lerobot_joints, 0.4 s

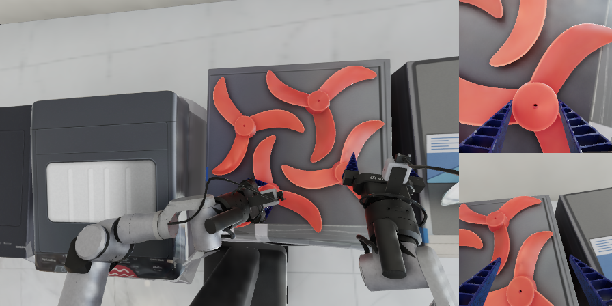R joints -2 -91 -1 -109 -62 40 -52, 487 -465 162, 78 -6 -62, -8 -100 -1, 103. L joints -80 18 -66 -82 64 59 80, 373 -192 41, 16 -53 -83, -96 -30 0, 66. Camera 453 -238 894, 6 20 -98, 2 -98 -20
{"right_j1.pos": -2.2, "right_j2.pos": -90.9, "right_j3.pos": -1.1, "right_j4.pos": -108.6, "right_j5.pos": -61.6, "right_j6.pos": 39.7, "right_j7.pos": -52.3, "right_grip.pos": 99, "left_j1.pos": -79.8, "left_j2.pos": 18.0, "left_j3.pos": -66.4, "left_j4.pos": -82.5, "left_j5.pos": 64.0, "left_j6.pos": 59.5, "left_j7.pos": 80.4, "left_grip.pos": 64}

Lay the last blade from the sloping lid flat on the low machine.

{"right_j1.pos": -2.2, "right_j2.pos": -90.9, "right_j3.pos": -1.1, "right_j4.pos": -108.6, "right_j5.pos": -61.6, "right_j6.pos": 39.7, "right_j7.pos": -52.3, "right_grip.pos": 100, "left_j1.pos": -79.7, "left_j2.pos": 18.0, "left_j3.pos": -66.5, "left_j4.pos": -82.6, "left_j5.pos": 63.9, "left_j6.pos": 59.5, "left_j7.pos": 80.2, "left_grip.pos": 86}
